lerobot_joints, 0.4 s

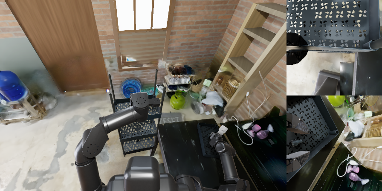R joints 7 -65 -18 -88 -97 38 -47, 454 -693 823, 51 -52 -69, -72 -70 0, 43. L joints -151 5 -112 -82 58 73 -85, 414 9 1177, 7 1 -100, -98 -16 -7, 4. Camera -91 13 1943, 69 -4 -73, -3 -100 2
{"right_j1.pos": 7.0, "right_j2.pos": -64.9, "right_j3.pos": -17.8, "right_j4.pos": -87.9, "right_j5.pos": -97.1, "right_j6.pos": 37.8, "right_j7.pos": -46.9, "right_grip.pos": 45, "left_j1.pos": -151.5, "left_j2.pos": 4.8, "left_j3.pos": -112.0, "left_j4.pos": -81.6, "left_j5.pos": 57.7, "left_j6.pos": 73.5, "left_j7.pos": -85.4, "left_grip.pos": 4}

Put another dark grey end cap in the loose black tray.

{"right_j1.pos": 7.7, "right_j2.pos": -66.3, "right_j3.pos": -21.1, "right_j4.pos": -89.1, "right_j5.pos": -99.8, "right_j6.pos": 40.2, "right_j7.pos": -49.1, "right_grip.pos": 47, "left_j1.pos": -154.1, "left_j2.pos": 3.9, "left_j3.pos": -113.5, "left_j4.pos": -79.6, "left_j5.pos": 56.4, "left_j6.pos": 71.9, "left_j7.pos": -89.5, "left_grip.pos": 0}
